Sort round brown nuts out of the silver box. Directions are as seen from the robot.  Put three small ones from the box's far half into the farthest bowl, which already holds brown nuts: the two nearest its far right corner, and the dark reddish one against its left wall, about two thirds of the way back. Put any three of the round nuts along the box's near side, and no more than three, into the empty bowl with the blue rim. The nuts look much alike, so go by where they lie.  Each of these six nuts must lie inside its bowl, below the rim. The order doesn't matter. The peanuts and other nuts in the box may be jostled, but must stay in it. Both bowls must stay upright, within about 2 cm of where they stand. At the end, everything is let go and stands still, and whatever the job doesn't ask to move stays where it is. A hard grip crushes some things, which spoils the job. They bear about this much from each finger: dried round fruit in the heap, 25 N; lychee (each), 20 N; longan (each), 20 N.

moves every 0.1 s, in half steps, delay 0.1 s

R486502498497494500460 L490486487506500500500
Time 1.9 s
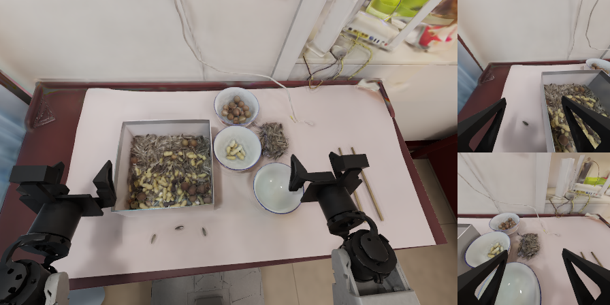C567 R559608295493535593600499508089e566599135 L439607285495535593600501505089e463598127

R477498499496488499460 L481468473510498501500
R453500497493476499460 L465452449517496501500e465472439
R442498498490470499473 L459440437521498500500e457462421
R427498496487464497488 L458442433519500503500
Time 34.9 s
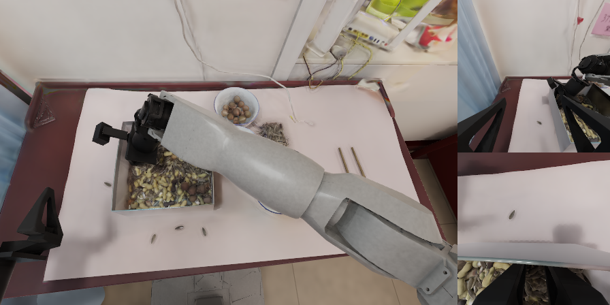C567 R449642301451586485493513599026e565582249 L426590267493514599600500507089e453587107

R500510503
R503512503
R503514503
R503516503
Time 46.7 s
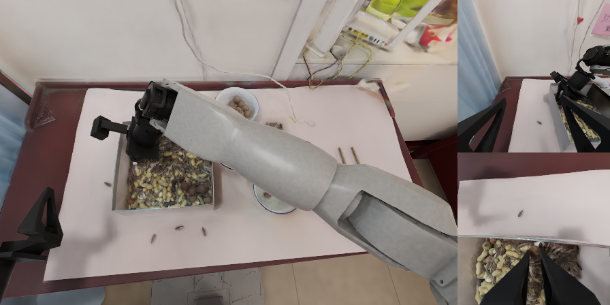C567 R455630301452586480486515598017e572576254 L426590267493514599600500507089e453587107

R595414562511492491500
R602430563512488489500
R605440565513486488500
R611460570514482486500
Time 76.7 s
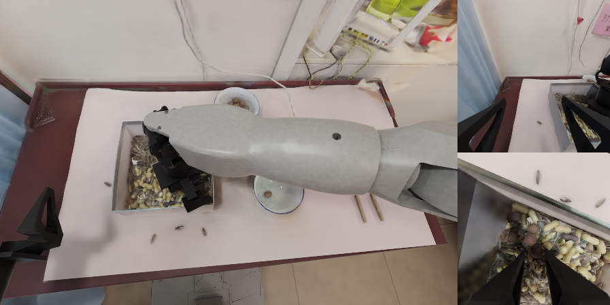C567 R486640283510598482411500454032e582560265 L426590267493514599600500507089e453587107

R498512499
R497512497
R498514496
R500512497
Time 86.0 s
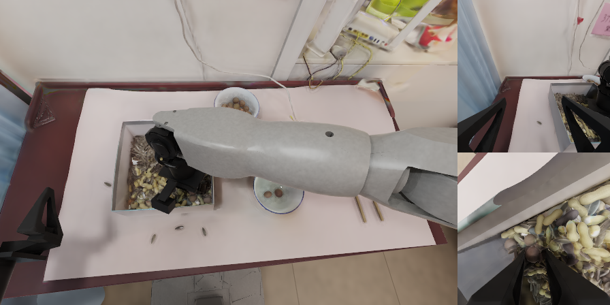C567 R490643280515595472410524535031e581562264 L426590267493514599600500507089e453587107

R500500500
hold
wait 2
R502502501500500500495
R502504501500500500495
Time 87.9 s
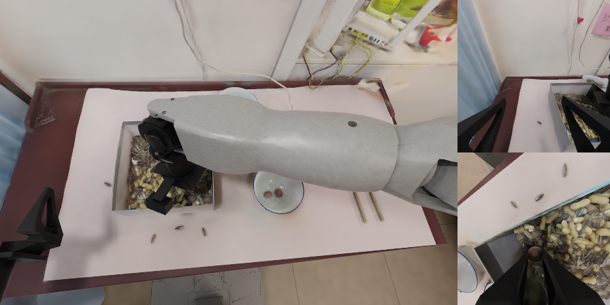C567 R490626281511597476409519536022e589556266 L426590267493514599600500507089e453587107

R588412517514506509500e610428497
R615444513515506510500e631432475
R637478509517506511500e647450447
R651494507519508511500e657464420
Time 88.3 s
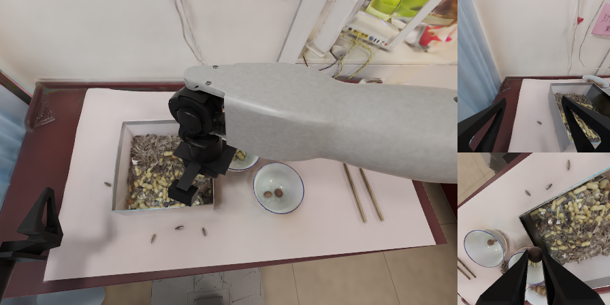C567 R503614284505599484409511539022e604547265 L426590267493514599600500507089e453587107

R648516505519508511500e646478408
R646536501518508510500e638488396
R636558497514508509500e616502397
R622572496512506508500e596508403
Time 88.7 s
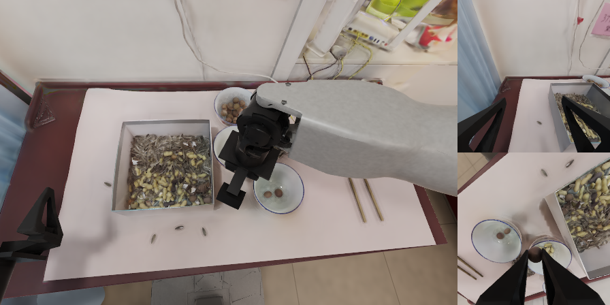C567 R522617285499600494410502543022e623544253 L426590267493514599600500507089e453587107

R602586494509506505500e570516418
R579586493504506501500
R556576495502504501500
R543568499505502504500
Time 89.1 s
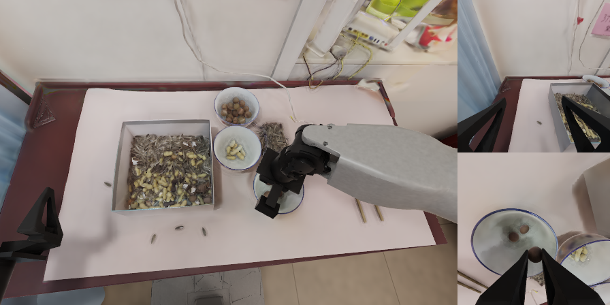C567 R541635284496600500411496546022e636546239 L426590267493514599600500507089e453587107

R536548504e513518466
R531534503e509518471
R518520500
R507508495
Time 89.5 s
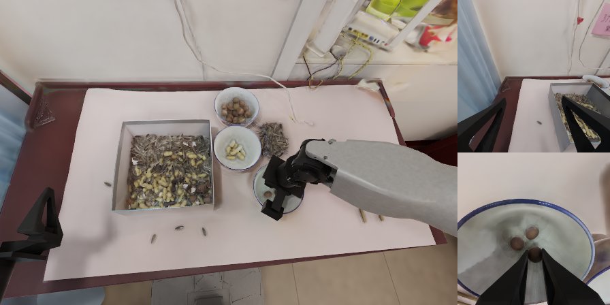C567 R546645285494600503412493546022e638550234 L426590267493514599600500507089e453587107

R502496501
R500494503
R500494503
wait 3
R500498500502500501514
R500498500502500501514
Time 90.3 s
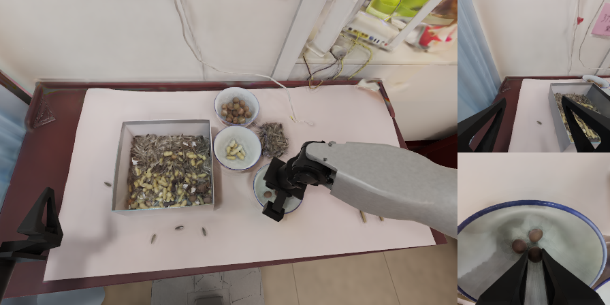C567 R546644284494600502412493546024e638550234 L426590267493514599600500507089e453587107

R500478500500500500510
R500460500
R502428501
R502406507500504503500
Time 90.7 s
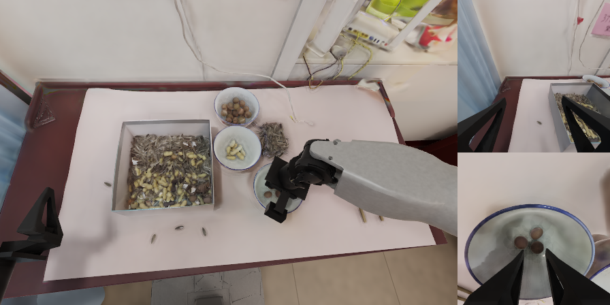C567 R547640283494600501411494546035e639548233 L426590267493514599600500507089e453587107

R516400509492514506500
R532406509482524509500
R543430508477530509500e529472472
R548450509478532510500e527480468
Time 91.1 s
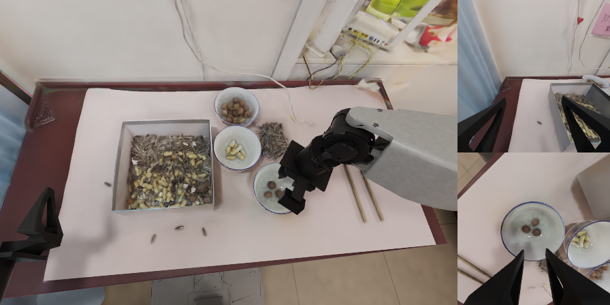C567 R550618284488599491419495558035e645540231 L426590267493514599600500507089e453587107

R541474501480528512500
R540488490478524508500
R528490498485518506500
R519488506492514506500
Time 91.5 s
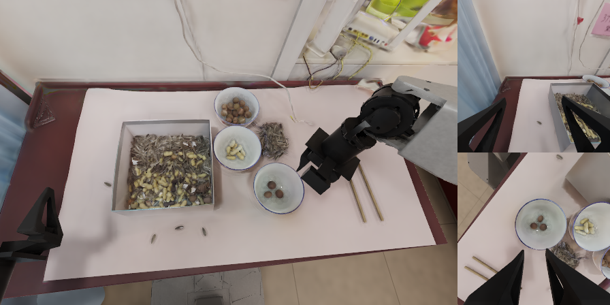C567 R557614284479596480429499570035e648537227 L426590267493514599600500507089e453587107

R507492504497508503500
R503498503
hold
hold
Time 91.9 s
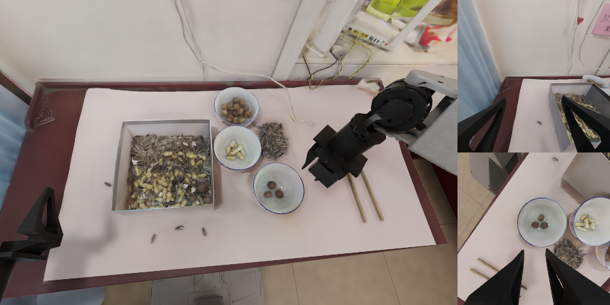C567 R558612284477595479432500573035e650536225 L426590267493514599600500507089e453587107

hold
hold
hold
hold
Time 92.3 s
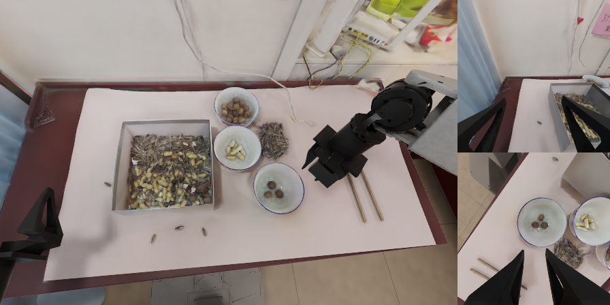C567 R558612284477595479432500573035e650536225 L426590267493514599600500507089e453587107

hold
hold
hold
hold
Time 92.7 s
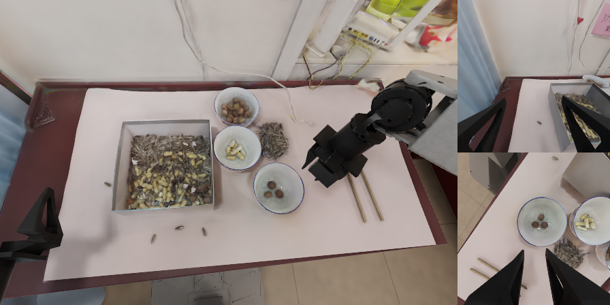C567 R559612284477595479432500573035e650536225 L426590267493514599600500507089e453587107

hold
hold
hold
hold
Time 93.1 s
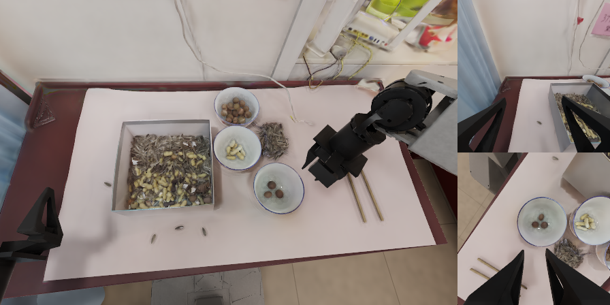C567 R559612284477595479432500573035e650536225 L426590267493514599600500507089e453587107

done
